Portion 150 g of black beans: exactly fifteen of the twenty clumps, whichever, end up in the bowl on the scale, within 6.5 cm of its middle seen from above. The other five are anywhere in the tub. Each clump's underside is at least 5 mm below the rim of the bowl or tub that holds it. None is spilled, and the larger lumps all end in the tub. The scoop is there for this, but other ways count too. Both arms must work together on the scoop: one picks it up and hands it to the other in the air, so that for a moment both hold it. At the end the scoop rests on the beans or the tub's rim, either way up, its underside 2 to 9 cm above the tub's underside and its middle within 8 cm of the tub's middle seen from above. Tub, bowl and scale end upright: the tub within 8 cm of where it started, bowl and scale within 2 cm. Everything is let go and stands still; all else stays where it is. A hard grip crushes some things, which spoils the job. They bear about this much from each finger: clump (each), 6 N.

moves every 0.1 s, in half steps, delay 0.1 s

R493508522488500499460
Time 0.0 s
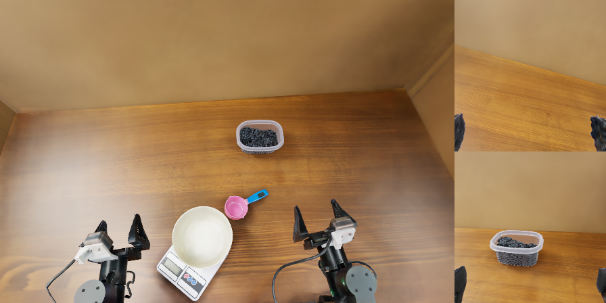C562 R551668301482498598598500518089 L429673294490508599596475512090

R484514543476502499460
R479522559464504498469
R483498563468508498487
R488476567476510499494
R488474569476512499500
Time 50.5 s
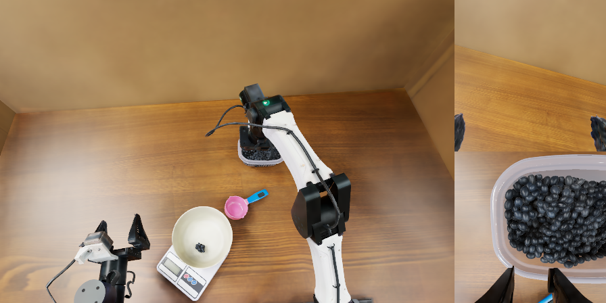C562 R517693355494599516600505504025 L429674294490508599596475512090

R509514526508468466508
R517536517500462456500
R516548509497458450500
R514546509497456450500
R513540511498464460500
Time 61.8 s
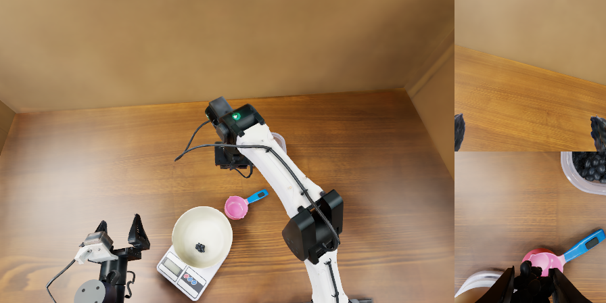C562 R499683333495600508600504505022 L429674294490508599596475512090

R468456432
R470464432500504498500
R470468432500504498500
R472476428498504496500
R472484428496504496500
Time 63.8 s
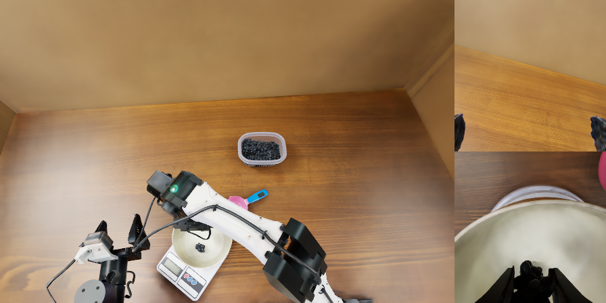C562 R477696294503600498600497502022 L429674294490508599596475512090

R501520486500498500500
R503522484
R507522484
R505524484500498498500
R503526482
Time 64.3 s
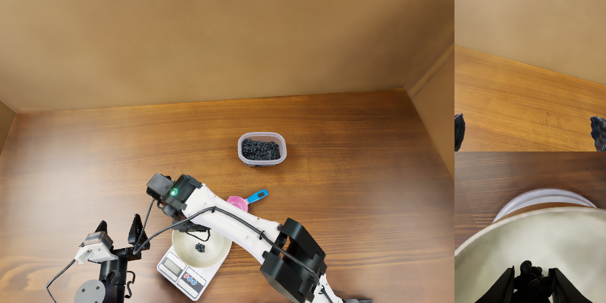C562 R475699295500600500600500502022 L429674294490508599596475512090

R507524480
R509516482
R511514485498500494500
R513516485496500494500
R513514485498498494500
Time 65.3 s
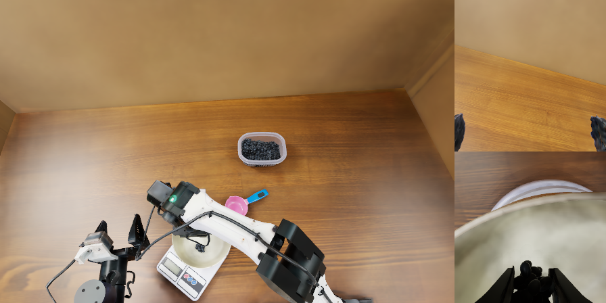C562 R475703292503600499600498503022 L429674294490508599596475512090

R502496504
R502496502
R502496502
R502494502
R500494502
R500494502
R500496502
hold
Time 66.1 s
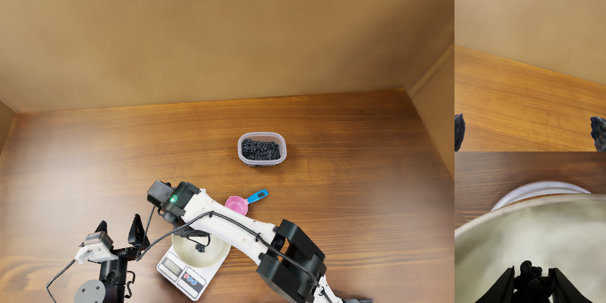C562 R475702292503600499600497503022 L429674294490508599596475512090

hold
hold
hold
R494496504500500504515
R487492509502500506515
R485470511504500508508
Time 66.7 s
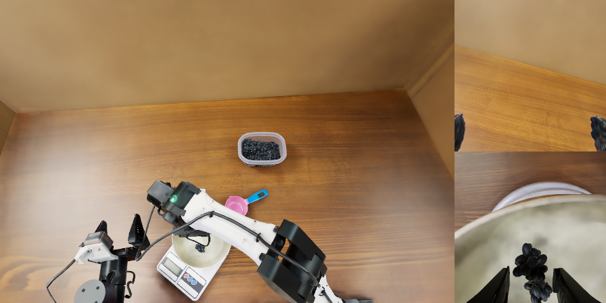C562 R475702292502600500600498503032 L429674294490508599596475512090

R483448515504500508500
R483428519504500508500
R485420519505500510500
R493424518504500506500
R499426516
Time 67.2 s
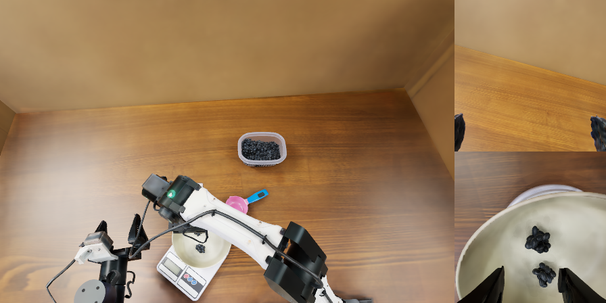C562 R474693293500600501600500503036 L429674294490508599596475512090

R511432527500502502500
R526442535500504500500
R539464550500508498500
R543482556500508498500
R543490560502508500500
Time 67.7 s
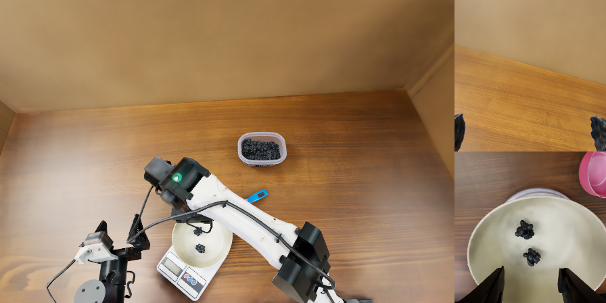C562 R479682298501600501600499498036 L429674294490508599596475512090

R541492564504508502500
R539492566504508504500
R539492566506508504500
R537494566506510504500
R534494568508510504500
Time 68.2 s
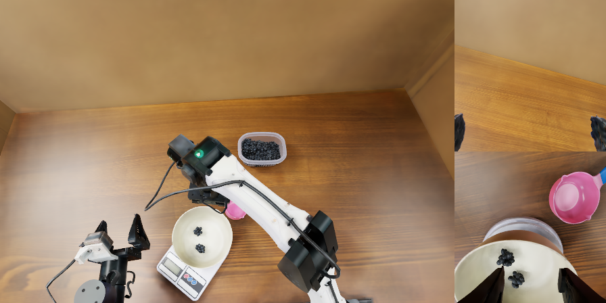C562 R488682309501600501599499489036 L429674294490508599596475512090

R534496568508510504500
R534498570508508504500
R534500572506508504500
R534504572506508504500
R534516574506510504500
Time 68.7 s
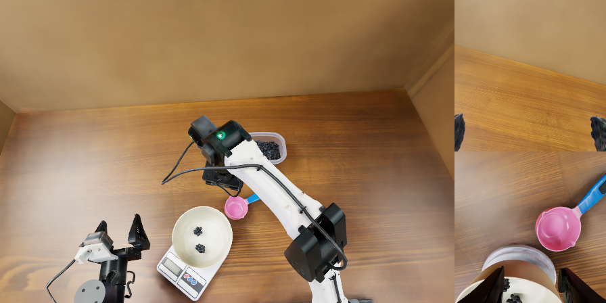C562 R496680320498600505598503479036 L429674294490508599596475512090

R534528572502510502500
R534534570500508500500
R534538570500508500500
R532536570502508502500
R532536570502510502500
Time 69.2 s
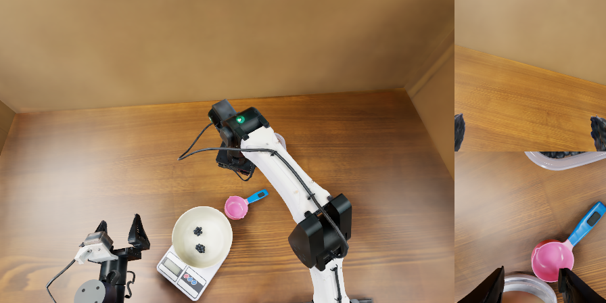C562 R504682333497599510595506470036 L429674294490508599596475512090

R532534572502510502500
R534538572502510502500
R534538574502510502500
R536538572502510504500
R536540570502510504500
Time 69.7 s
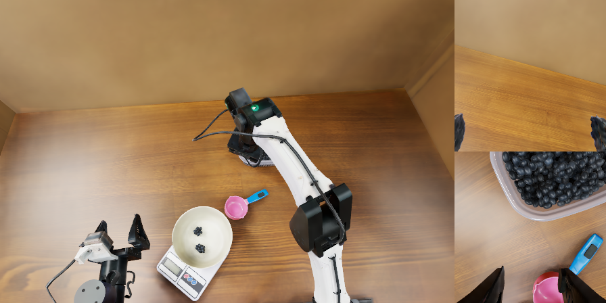C562 R512686346496599515591510460036 L429674294490508599596475512090

R537540566500510502500
R531546558498508502500
R523550549496506502500
R520552539496504502500
R510550533
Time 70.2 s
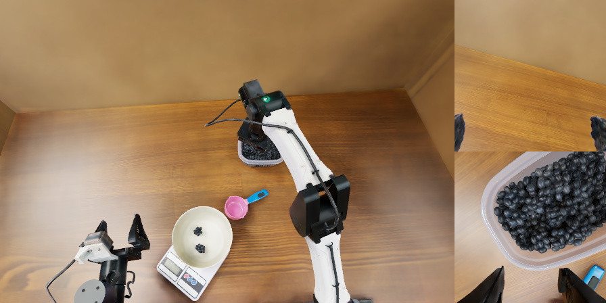C562 R518690356496599517588511453036 L429674294490508599596475512090

R507546526
R503546522
R503546520
R503546520
R503542522
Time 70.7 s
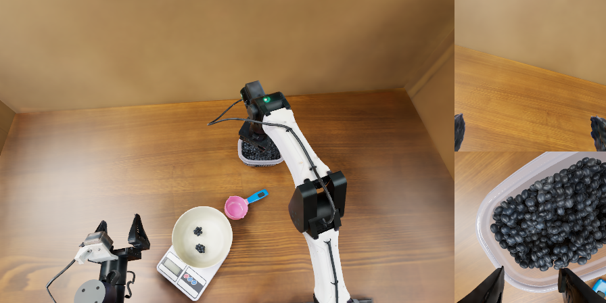C562 R519694358496598517587511452036 L429674294490508599596475512090

R503540522
R501536520
R501532516
R501528514
R501526514
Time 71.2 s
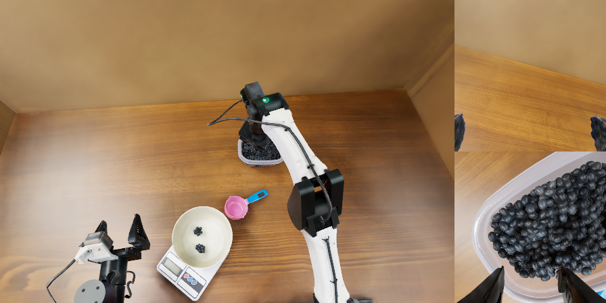C562 R519697360497599517587511452036 L429674294490508599596475512090

R501526514
R501526512
R502526506
R500516504
R498504502
hold
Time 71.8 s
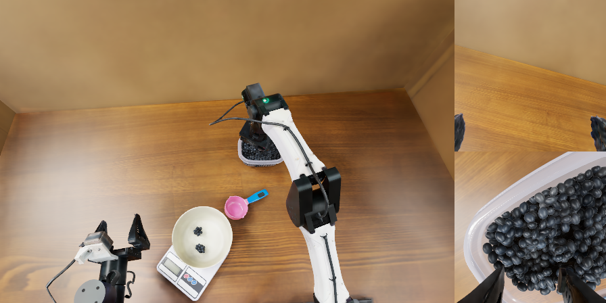C562 R519700361496599515588511453036 L429674294490508599596475512090

hold
hold
hold
R506510494496502500493
R511524487494502498493
R509534490494502498495
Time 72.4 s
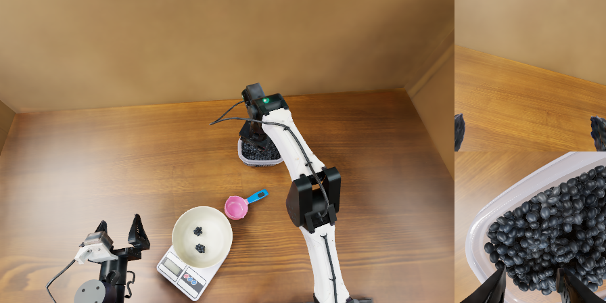C562 R519701362495599516588512453030 L429674294490508599596475512090

R507542488492500498500
R502538494
R502546492494500498500
R505552490492500498500
R505554484490500497500
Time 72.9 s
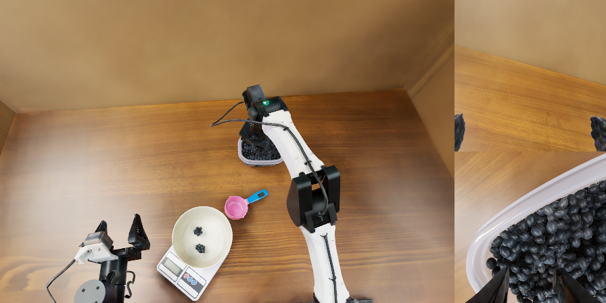C562 R519704364494598518587514453029 L429674294490508599596475512090

R507544484490500497500
R507542484490500497500
R505542486492500498500
R505542484490500495500
R505542482490500495500
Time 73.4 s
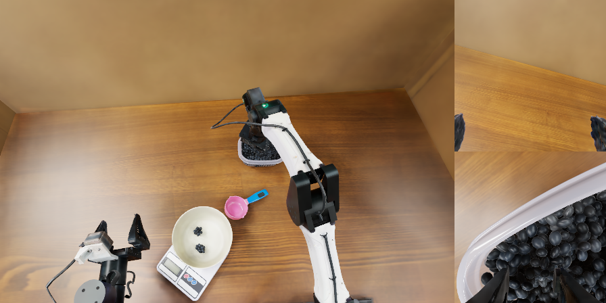C562 R519707365494598519587515453029 L429674294490508599596475512090

R505540484490500495500
R503536486492500498500
R503534486494500498500
R503534486492500498500
R505532478490500495500
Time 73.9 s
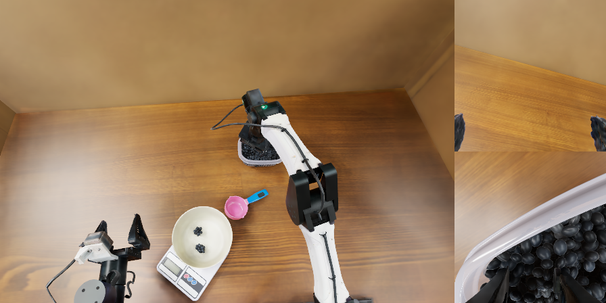C562 R518709366493598520587515454029 L429674294490508599596475512090

R505530478490500495500
R507530478490500495500
R505532478490500495500
R505528478490500495500
R505522482490500495500
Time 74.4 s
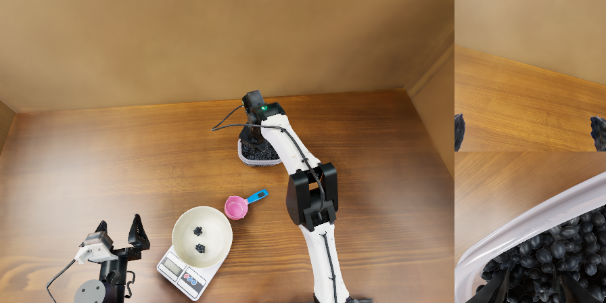C562 R519710366493598519587515453029 L429674294490508599596475512090

R503520484492500498500
R503518488494500498500
R503518488494500498492
R503516488494500498492
R503516490494500498495
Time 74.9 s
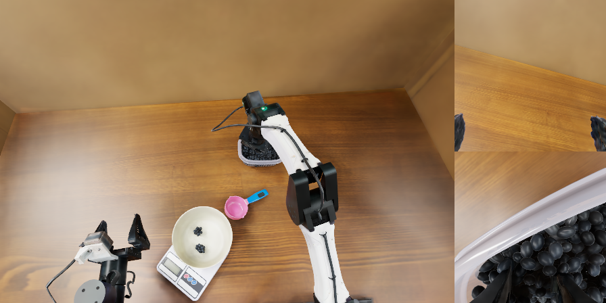C562 R519711365494598518587514453024 L429674294490508599596475512090

R503514490
R505514490
R505514490
R502506492496500498500
R502498494498500500500
R502486496500500500500
R500474498504500500500
R498458506508500502500
R495444514514500505500
R495424514514500505500
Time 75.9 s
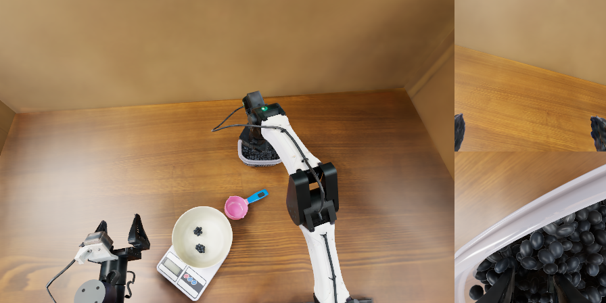C562 R519711365494598518587514453021 L429674294490508599596475512090

R494408508514500505500
R494402500512486501500
R492394496514474499500
R490392495518460497500
R486390499522454499500
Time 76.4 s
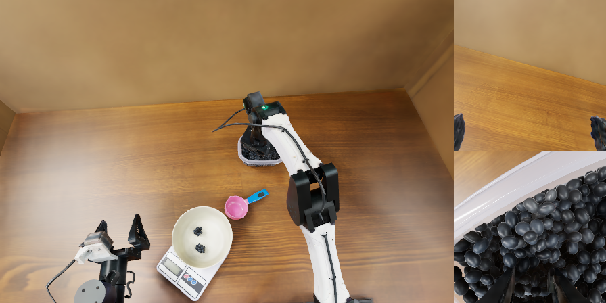C562 R521709360496599512590509458021 L429674294490508599596475512090

R484398503522462501500
R482410493518460499500
R481422485516456497500
R481428483514456497500
R481424487516460497500
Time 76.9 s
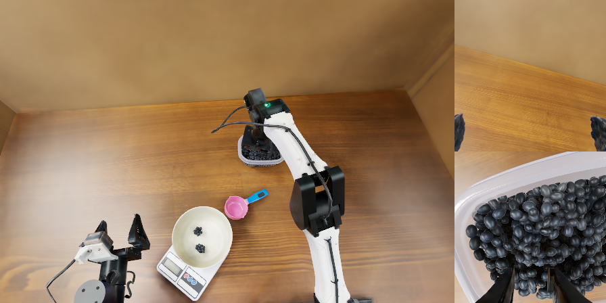C562 R520703358495599513598507481021 L429674294490508599596475512090

R484424491516466499500
R487426489514468499500
R488430493514476499500
R488434499516484501500
R488436503516490503500
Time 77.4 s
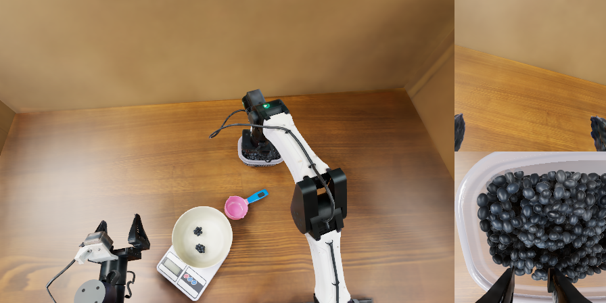C562 R520701355496599512600505499021 L429674294490508599596475512090

R488436505516494503500
R488434507516496503500
R488434507516496503500
R489440509516498505500
R493456510512498503500
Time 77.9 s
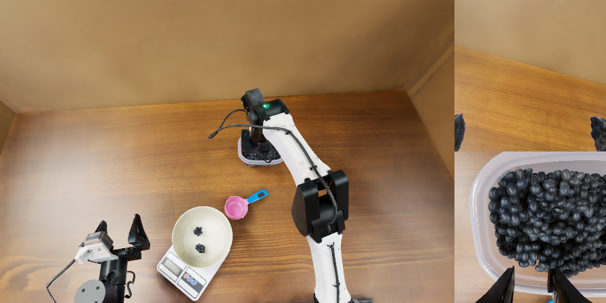C562 R518697354495599514600505502021 L429674294490508599596475512090

R500476508506500500500
R500494508
R500500506
R498506504
R498508502
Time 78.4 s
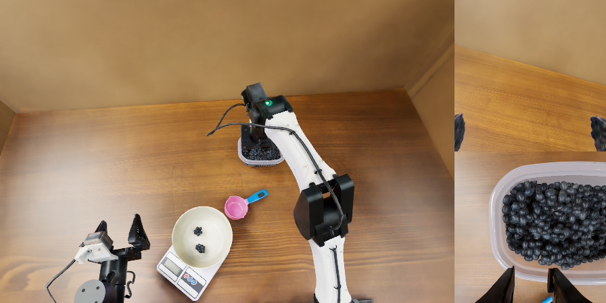C562 R518692356494598519600506502021 L429674294490508599596475512090

R500508500
R500510500
R500512498
R500512498
R500512498
R500512498
R500512498
R500510498
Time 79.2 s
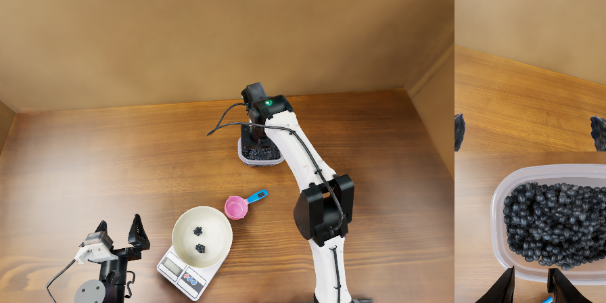C562 R518692356494598519600506503021 L429674294490508599596475512090

R500508498
R500506498
hold
hold
hold
R504504500500486494516
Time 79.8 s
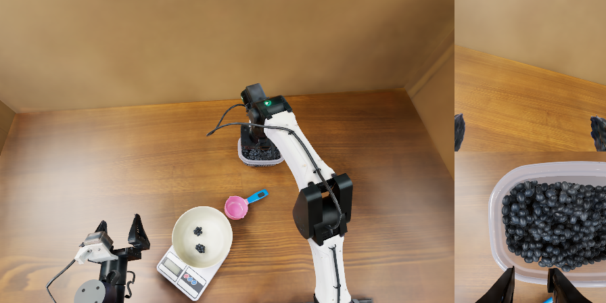C562 R518693356494598518600505503021 L429674294490508599596475512090

R506508500503472486516
R506510504505460480508
R508514506505454476500
R508518506505452476500
R510518509507450474500
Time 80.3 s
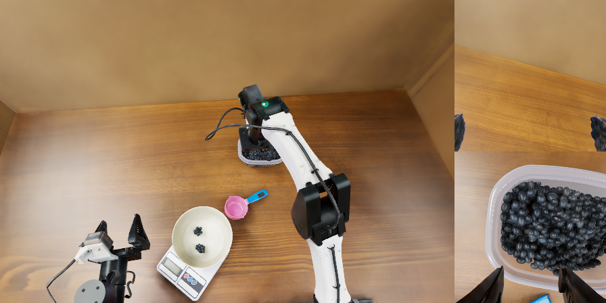C562 R518694356500598520597496523036 L429674294490508599596475512090

R509518511509450474500
R512518509507448474500
R509514511507460480500
R507508514507472488500
R505508514506482492500
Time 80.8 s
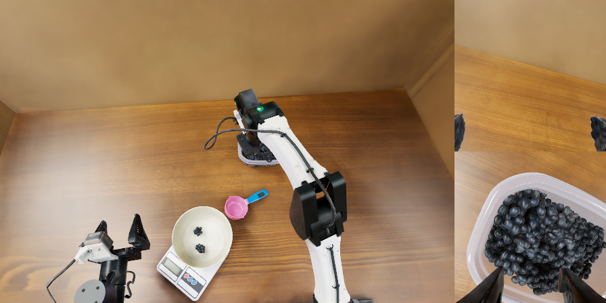C562 R519697358505597525588484545036 L429674294490508599596475512090

R503510514506488494500
R505514512504490494500
R505516510504492496500
R506516506502494496500
R506514500
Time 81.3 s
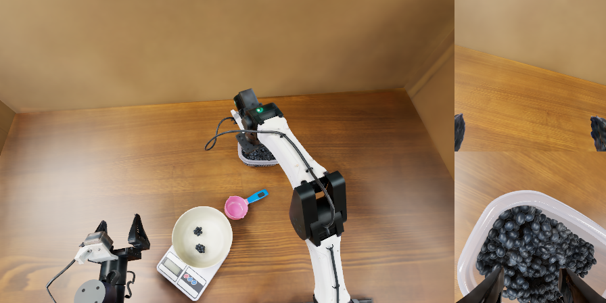C562 R519698361505595530584479551036 L429674294490508599596475512090

R506508500
R506508500
R504508500
R504510500
R504508500
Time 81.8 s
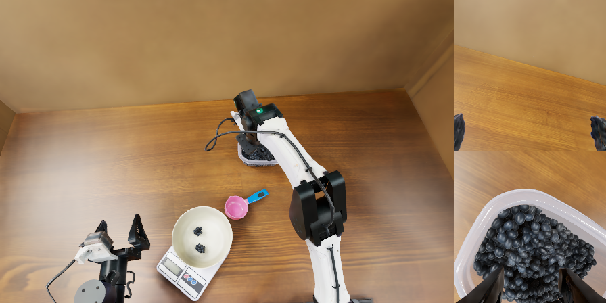C562 R519698362506595530583479551036 L429674294490508599596475512090

R504506500
R504502500
R502502502
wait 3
R498514498496500500495
R494526492494498500495
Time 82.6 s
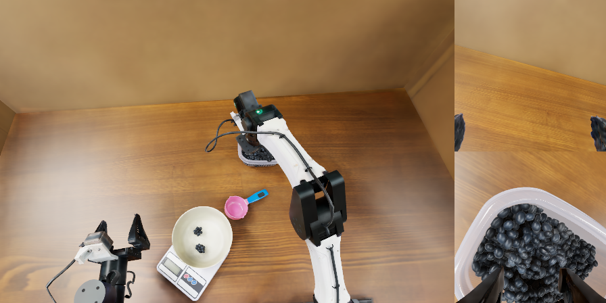C562 R519699361506595530583478552035 L429674294490508599596475512090

R498534500
R502534506498500500500
R502530508
R502530506
R502526506
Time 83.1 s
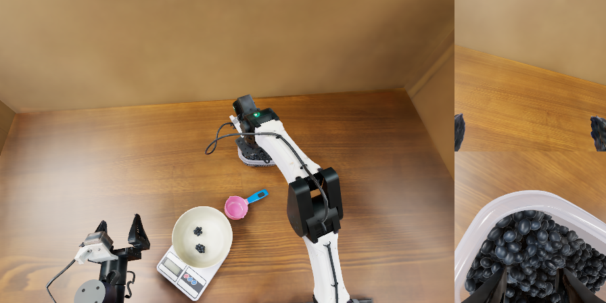C562 R519706362507596528582479553032 L429674294490508599596475512090

R502524506500500502500
R502516502
R502514502
R502514504
R504514504
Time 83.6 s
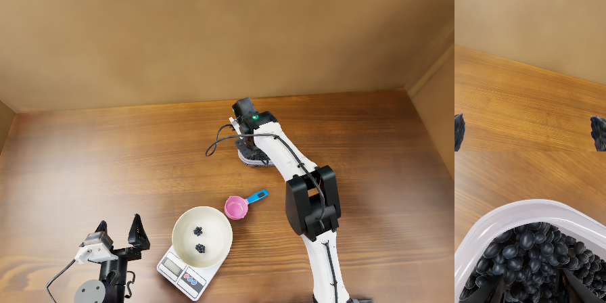C562 R518709363506595529582478553032 L429674294490508599596475512090

R504512506
R504510506
R502508508502502502500
R501504510
R502502508
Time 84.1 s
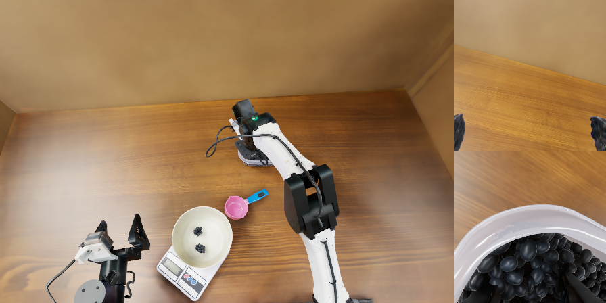C562 R518712364507596529582478553032 L429674294490508599596475512090

R502502508
R502502508
R502502508
R502502506
R502502506
R502502506
R502502506
R502502506
R502500506502500502489
R502502504502500502489
R498502502500500502494
R496502500
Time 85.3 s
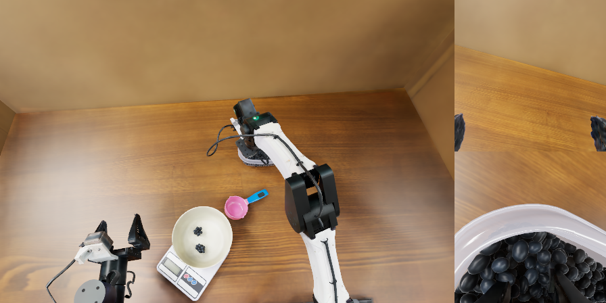C562 R519712365507595529582478552022 L429674294490508599596475512090

R494502500
R494502500
R494494502502500502500
R494486504504498504500
R494474504506498504500
R492462506508498504500
R489446509512500507500
R487432515518500509500
R485412519520498509500
R483394519522498509500
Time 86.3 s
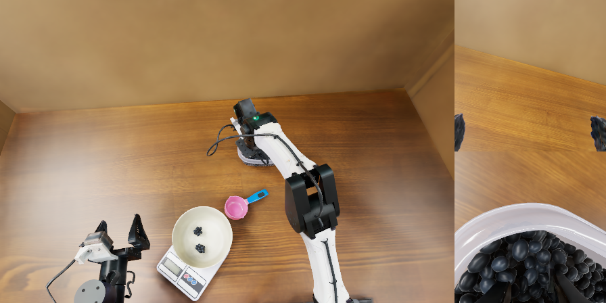C562 R519711366506595531583478552021 L429674294490508599596475512090

R484394505513510515500
R484392497509522521500
R483398487505532524500
R481406479501538528500
R481410475498540530500
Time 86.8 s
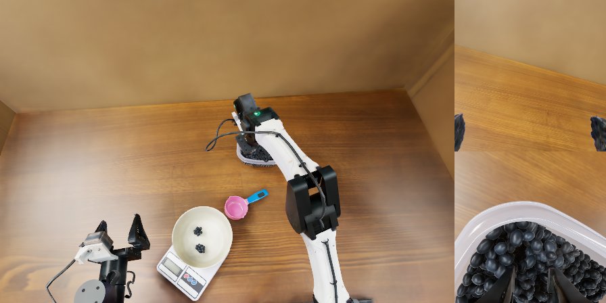C562 R519706365505596529588482544021 L429674294490508599596475512090

R479412475498542530500
R479414475498544530500
R481414477500542530500
R483418483503534526500
R487420483505528522500
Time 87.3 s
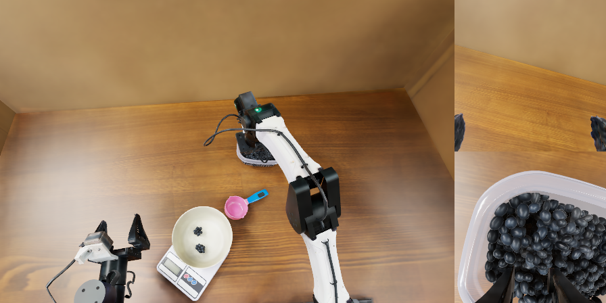C562 R517704359501598520597494522021 L429674294490508599596475512090

R489422483503522518500
R491426479501520516500
R491430479501520516500
R489428481503520516500
R491428485505516514500
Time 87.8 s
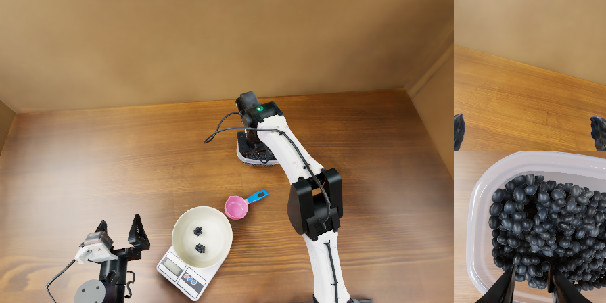C562 R517702356499599516600500510021 L429674294490508599596475512090

R493430490505510512500
R492434492505506510500
R494436494507504510500
R492436498510504509500
R492436496510504509500
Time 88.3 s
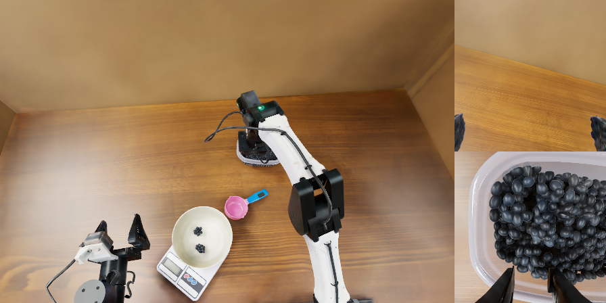C562 R517701355497599514600502505021 L429674294490508599596475512090

R492442498510502507500
R494458500508500506500
R494482500
R496500498
R498508498
